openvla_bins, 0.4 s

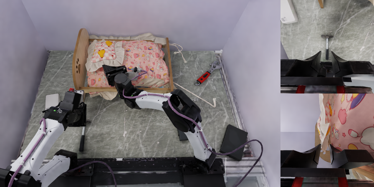R -170 -123 971, -37 -73 57, 6 59 80, 33. L -289 135 914, -8 7 99, 100 0 8, 38. Camera 969, 3 -52 -86

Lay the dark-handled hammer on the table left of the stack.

142 149 104 101 138 121 100 128 128 128 128 128 128 115
